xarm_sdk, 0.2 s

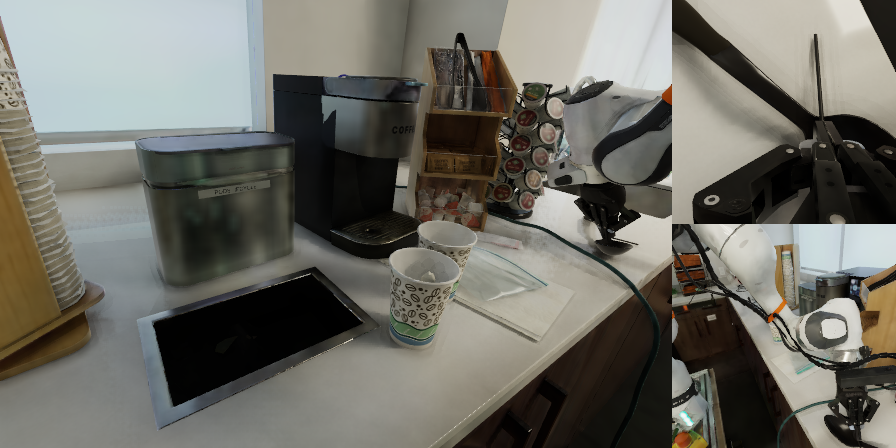R 435 -404 37, -21 -51 -84, -93 37 1, 2. Camera 257 490 321, 73 -54 -41, -57 -82 5
arm.set_servo_cartesian([434.9, -403.6, 36.5, 179.5, -33.1, -111.6])
arm.set_gripper_position(24)

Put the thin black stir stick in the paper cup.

arm.set_servo_cartesian([434.7, -403.5, 48.0, 179.6, -33.1, -111.6])
arm.set_gripper_position(3)
